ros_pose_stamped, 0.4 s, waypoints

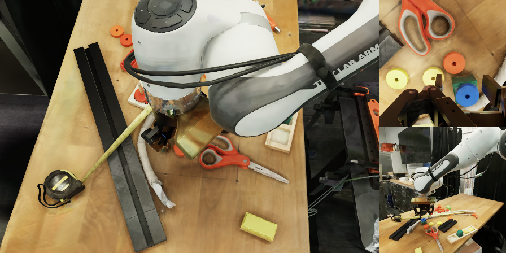R 631 172 71, 0 -1 -100, 64 76 -1, 49. Camera 574 450 685, 5 -44 -90, -100 -8 -1
pose: {position: {x: 0.6308, y: 0.1718, z: 0.0711}, orientation: {x: -0.343, y: -0.939, z: 0.003, w: 0.001}}
gripper: {position: 0.0495}

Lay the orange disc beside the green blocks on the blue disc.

pose: {position: {x: 0.6213, y: 0.1729, z: 0.0245}, orientation: {x: -0.381, y: -0.925, z: -0.001, w: 0.002}}
gripper: {position: 0.0502}
